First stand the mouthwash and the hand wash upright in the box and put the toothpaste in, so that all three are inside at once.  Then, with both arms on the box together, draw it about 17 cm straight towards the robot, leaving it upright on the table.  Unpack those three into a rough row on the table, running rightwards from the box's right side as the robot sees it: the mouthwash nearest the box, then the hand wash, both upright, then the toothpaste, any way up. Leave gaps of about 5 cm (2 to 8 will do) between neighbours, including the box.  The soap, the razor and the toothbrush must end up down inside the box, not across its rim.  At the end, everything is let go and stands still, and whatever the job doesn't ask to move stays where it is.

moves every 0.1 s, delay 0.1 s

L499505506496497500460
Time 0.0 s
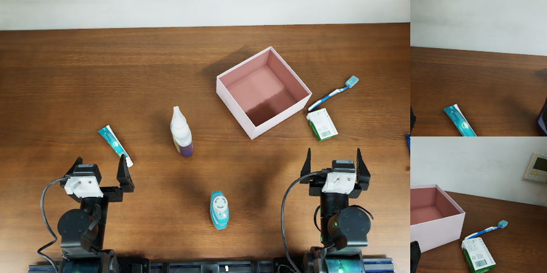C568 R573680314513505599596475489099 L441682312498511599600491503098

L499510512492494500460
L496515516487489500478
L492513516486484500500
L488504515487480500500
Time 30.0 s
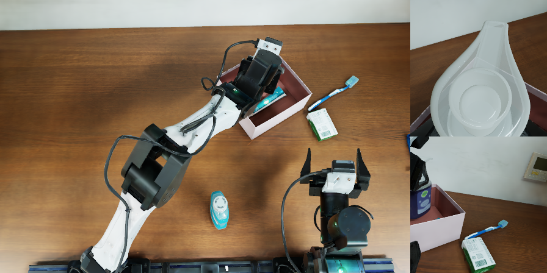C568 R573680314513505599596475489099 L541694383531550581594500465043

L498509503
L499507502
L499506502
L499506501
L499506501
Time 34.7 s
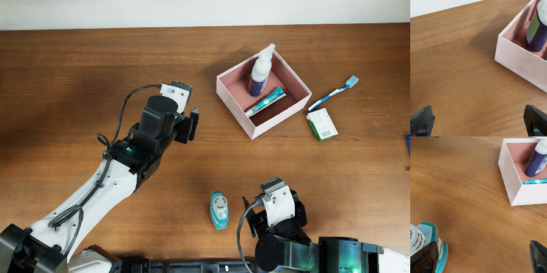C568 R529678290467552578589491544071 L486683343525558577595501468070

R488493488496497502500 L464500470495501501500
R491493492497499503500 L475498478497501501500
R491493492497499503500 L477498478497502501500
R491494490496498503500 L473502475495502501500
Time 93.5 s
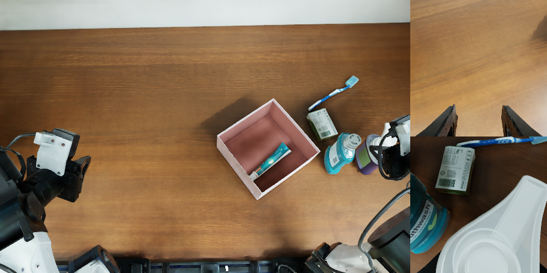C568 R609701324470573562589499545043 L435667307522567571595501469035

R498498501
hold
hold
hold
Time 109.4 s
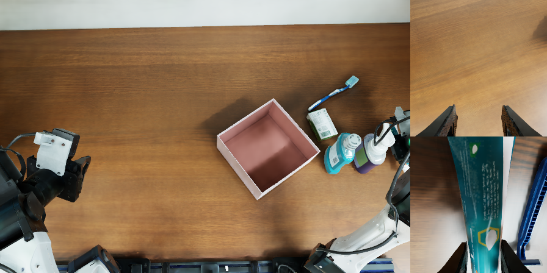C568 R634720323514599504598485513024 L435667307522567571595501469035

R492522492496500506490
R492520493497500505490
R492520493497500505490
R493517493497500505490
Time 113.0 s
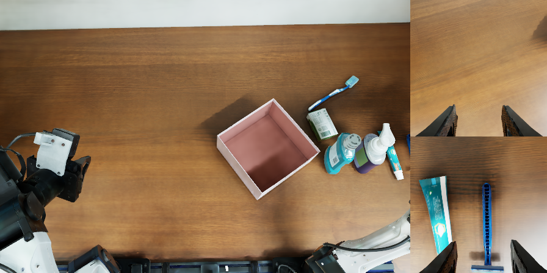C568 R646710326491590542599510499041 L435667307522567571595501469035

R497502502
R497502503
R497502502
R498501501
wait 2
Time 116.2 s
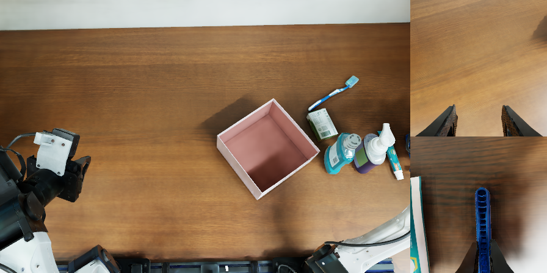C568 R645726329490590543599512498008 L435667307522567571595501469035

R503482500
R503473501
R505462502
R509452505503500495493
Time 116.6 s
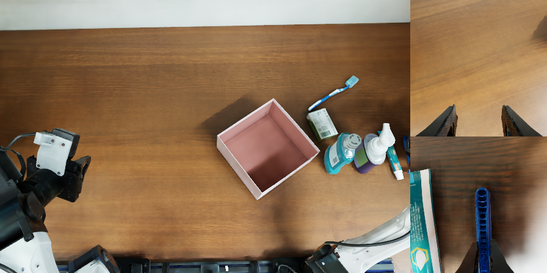C568 R643726327485591540599517498008 L435667307522567571595501469035

R513454508504499493493
R514459509506499491493
R513467508506500492493
R510471506505500493493
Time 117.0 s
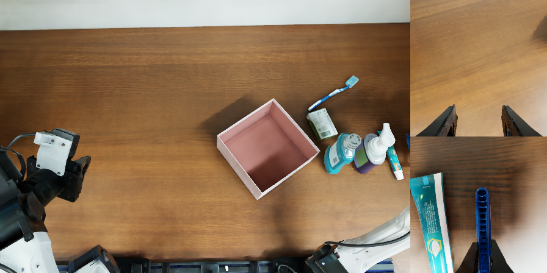C568 R643721328484591539598518498008 L435667307522567571595501469035

R509472505504500493493
R509472505504500493493
R509475505504500493493
R507483504503500495493
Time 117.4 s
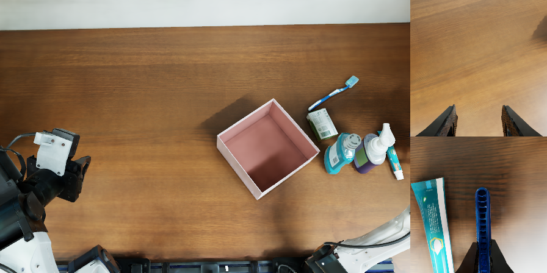C568 R644717328488590541599515498008 L435667307522567571595501469035

R502494501
hold
R499503499
R499503499
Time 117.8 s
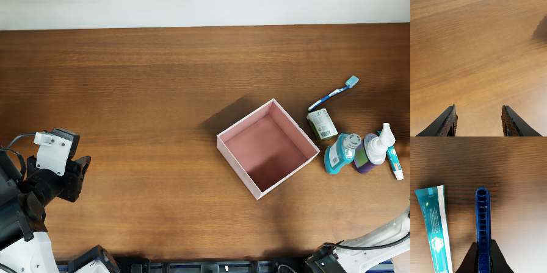C568 R646714329490590543599511498008 L435667307522567571595501469035

R499503499
R499502499
R499502499
R499502499
R499502499
R499502499
R499502499
R499502499
R499502499
R499502499
R499502499
R499502499
R499502499
R496492498
R494482496
R488463495
R486445497501501497493
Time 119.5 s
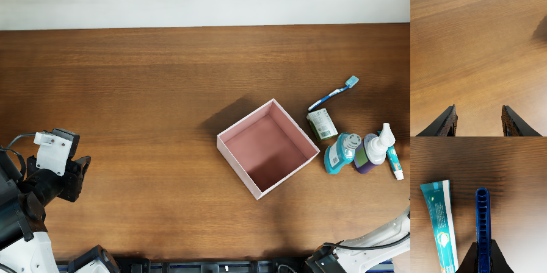C568 R643713327487591540599515498008 L435667307522567571595501469035

R481432502503503495493
R478428506504505494493
R468434508503508496493
R462442508502510498493
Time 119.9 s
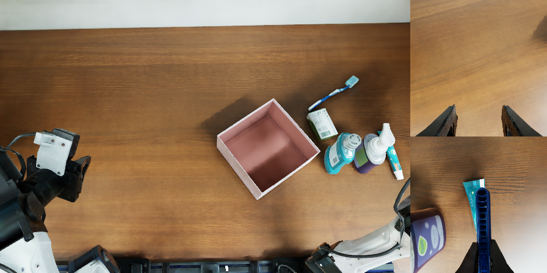C568 R634695326488591540599514498008 L435667307522567571595501469035

R461456510501511499493
R464467509500511499493
R466475507499511500493
R478487502498510501493
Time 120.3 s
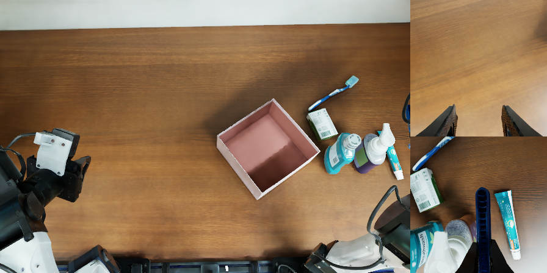C568 R620681330492590542599511494008 L435667307522567571595501469035

R477491502499510501493
R472492503499511501493
R464489507500511500493
R477489506501510500493
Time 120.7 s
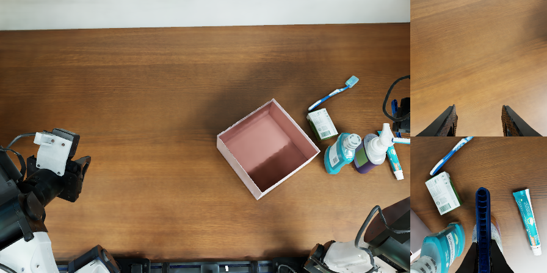C568 R609677332494591541599512488008 L435667307522567571595501469035

R478494505501511500493
R474501505500511500493
R464502506500511500493
R475499504500510500493
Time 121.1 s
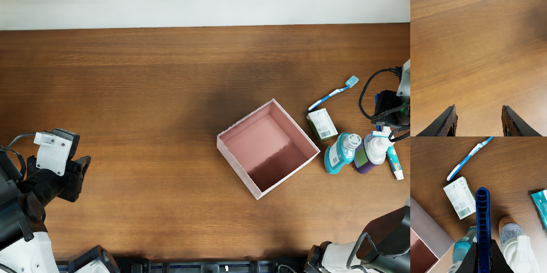C568 R598676335496591542598512484008 L435667307522567571595501469035

R478504503500512500493
R476511504500512499493
R468516504500512499493
R479511502500511500493
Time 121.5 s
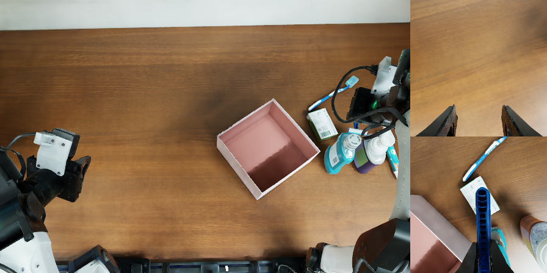C568 R587678337498591542597512479008 L435667307522567571595501469035

R482512501500512499493
R479515502501512499493
R471520502501512499493
R483514500501511499493
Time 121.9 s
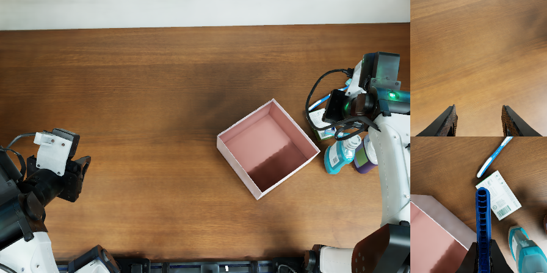C568 R576684338500591541596512474008 L435667307522567571595501469035

R483513500501512499493
R480513501502512499493
R470517501501511499493
R481513500501511499493
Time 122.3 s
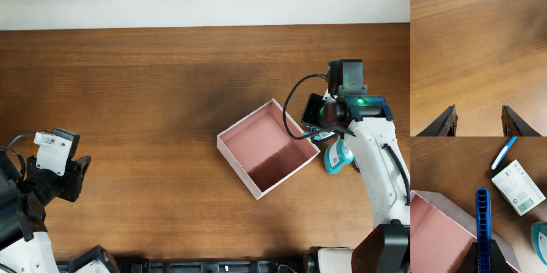C568 R567689338502591541594512469008 L435667307522567571595501469035

R481513501501511499493
R477515501501512498493
R470518500500511498493
R470523499499512498493
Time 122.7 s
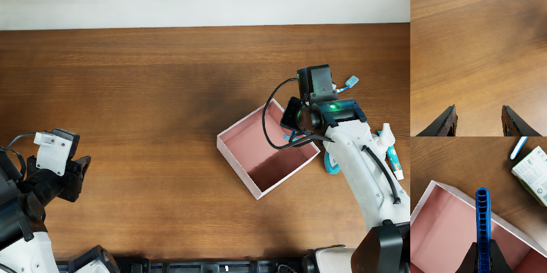C568 R556692338504591542593512465008 L435667307522567571595501469035

R472527498499512498493
R480523499500512498493
R484528499500511498493
R485533501501511498493
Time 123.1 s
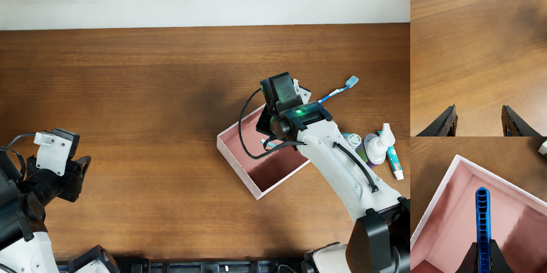C568 R545698337506591541591512460008 L435667307522567571595501469035

R488540499500510497493
R492543497499509497493
R497540498499509497493
R500536499499508497493
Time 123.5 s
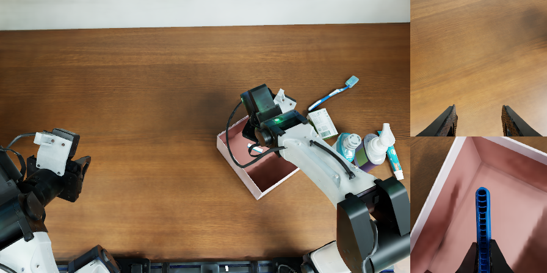C568 R538708337508591542589513456008 L435667307522567571595501469035

R503526499499506497493
R504524499500505497493
R503522500500504497493
R503523499499503497493
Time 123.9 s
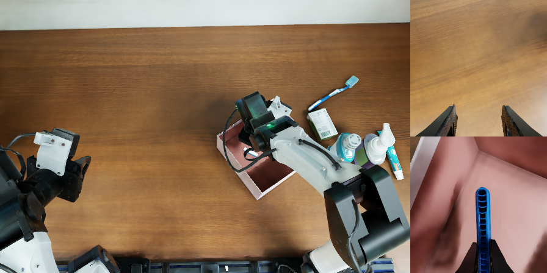C568 R537715337509591541587513453008 L435667307522567571595501469035

R503522499499503497493
R503519501500503497493
R502518501500503498493
R503515500500503497493
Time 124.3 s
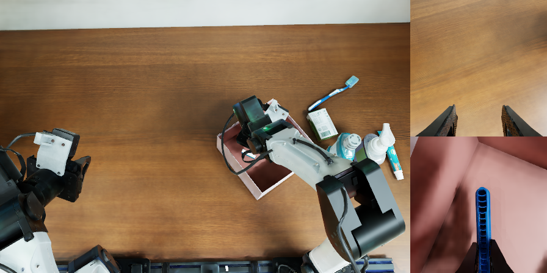C568 R536719337509591541587513452008 L435667307522567571595501469035

R503515500500503498493
R503515501500502498493
R503517501500502498493
R503515500499502497493
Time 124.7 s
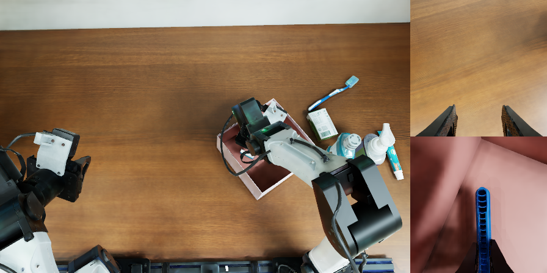C568 R536722338508590542587514452008 L435667307522567571595501469035

R504513499499502497493
R504510499499502497493
R504508500499502498493
R504508500499502498493
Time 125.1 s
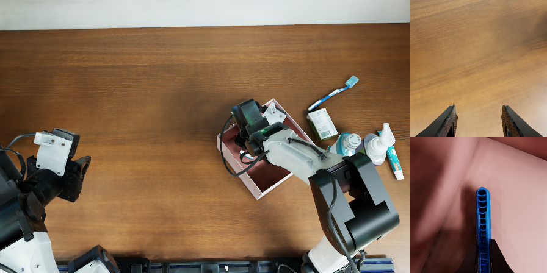C568 R536723338508590542587514452008 L435667307522567571595501469035

R504508500499502498493
R504507500500502498493
R503503501
R503502500
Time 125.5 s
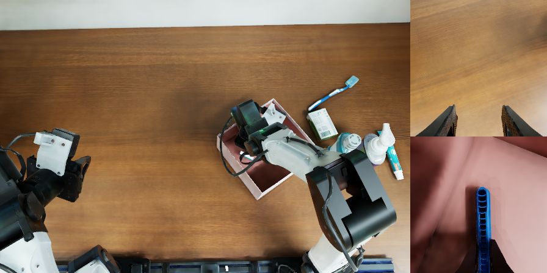C568 R536725338510591541587513452008 L435667307522567571595501469035

R502501500
hold
hold
hold
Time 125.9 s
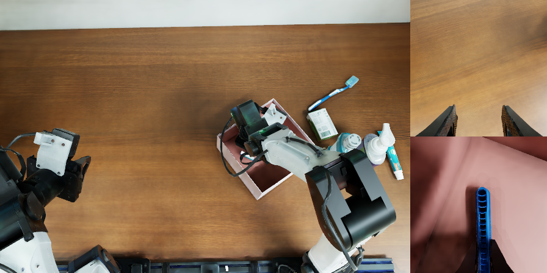C568 R537725338511590541586512451008 L435667307522567571595501469035

hold
R500502499500500500523
R500504500500500500523
R500503499500500500516
R500502499
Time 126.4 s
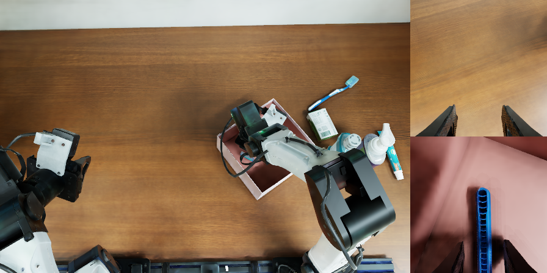C568 R537726338511590542586512451030 L435667307522567571595501469035

R501491500
R502480500
R507463502
R509446509
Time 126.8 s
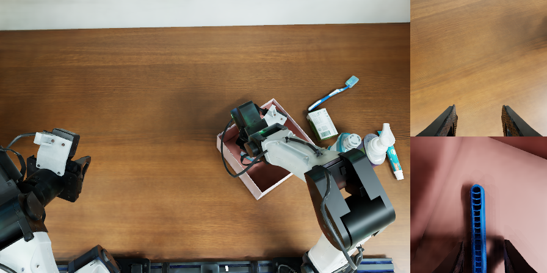C568 R538726335513592538586508450030 L435667307522567571595501469035

R513428523506501504500
R520422530507502505500
R531428532505504505510
R537436532503505504510
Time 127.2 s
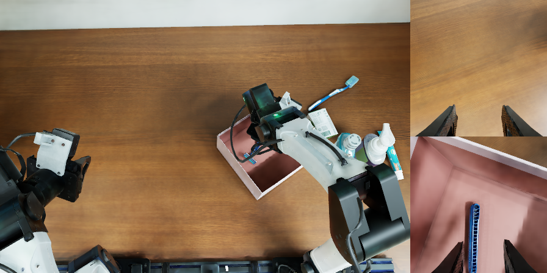C568 R546710338516592535584506446032 L435667307522567571595501469035

R537453532502505504505
R533468532502505504500
R529484527499504504500
R527498525497504504500
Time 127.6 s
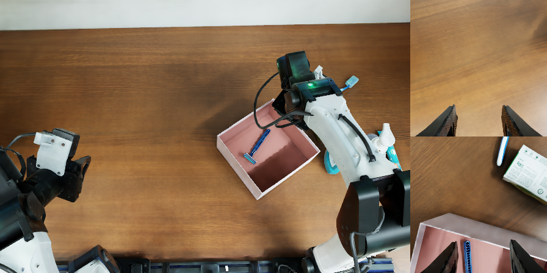C568 R560697347519592534578507437039 L435667307522567571595501469035

R527503528497504504500
R525505528498504504500
R526504529498505503500
R527502530499506504500
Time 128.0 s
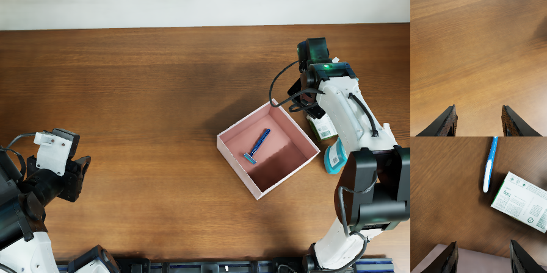C568 R570702354521594528572505431039 L435667307522567571595501469035

R522498527500504504500
R524495526500504504500
R525492528499505503500
R527489532500505503500
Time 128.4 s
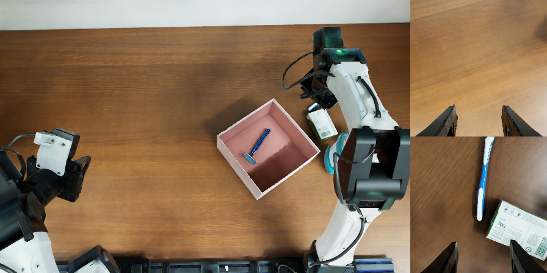C568 R579704361521595522566503425039 L435667307522567571595501469035

R527489531500505503500
R525491528501504504500
R523494526502503504500
R520500520501502503500
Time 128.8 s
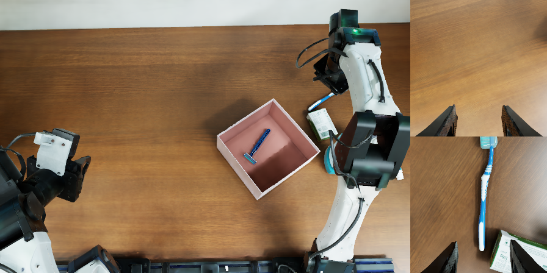C568 R589703370522596518560501420039 L435667307522567571595501469035

R517503516501501503500
R510502511501500503500
R507502508501500503500
R505502506501500503500
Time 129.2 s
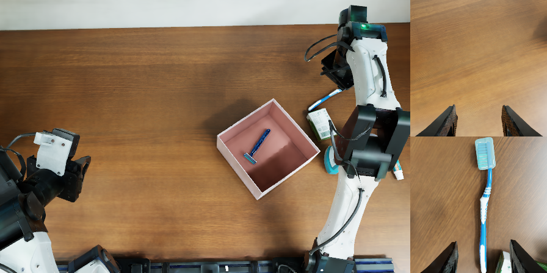C568 R594707374522596517557501418039 L435667307522567571595501469035

R505502506502500503500
R505501506502500503500
R505501506502500503500
R504504505502499503500
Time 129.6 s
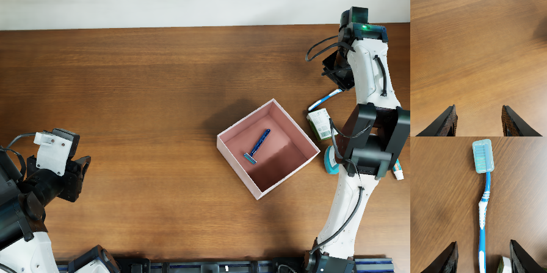C568 R595708374522596516557501418039 L435667307522567571595501469035

R503505505502499503500
R503507502
R501507499499499503500
R501505498499499503500
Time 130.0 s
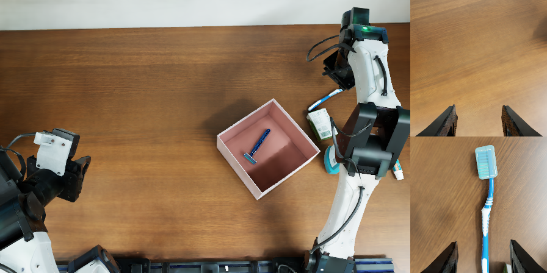C568 R596710375522596518556503417039 L435667307522567571595501469035

R501503499
R500503499499499503500
R500503499499499503500
R501503499
hold
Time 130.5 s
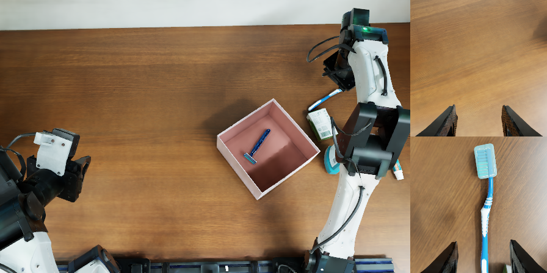C568 R596710375521596518556503417039 L435667307522567571595501469035

hold
hold
R499498501
R499498501
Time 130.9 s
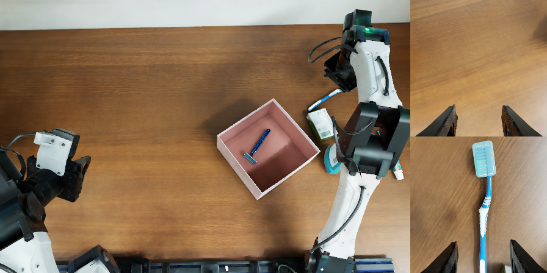C568 R597711375519597517557503418040 L435667307522567571595501469035

R500497502
R500497503
R500496503
R500497502
R500498501
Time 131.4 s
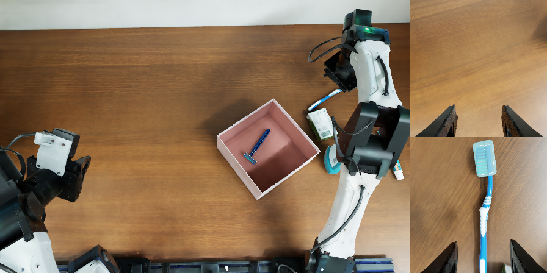C568 R597711375519597517557503418040 L435667307522567571595501469035

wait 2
R500510501
R500520501499500501500
R499529499497500502500
R498536493493500503500
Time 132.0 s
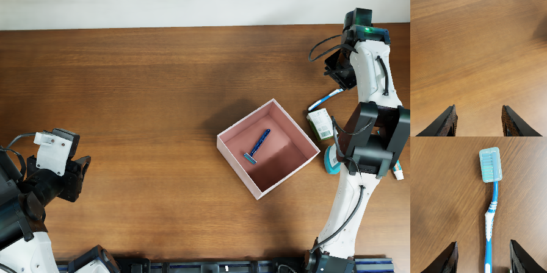C568 R597712377520596519557505418040 L435667307522567571595501469035

R498531492494500503500
R499526493496500503500
R500520495
R501521494
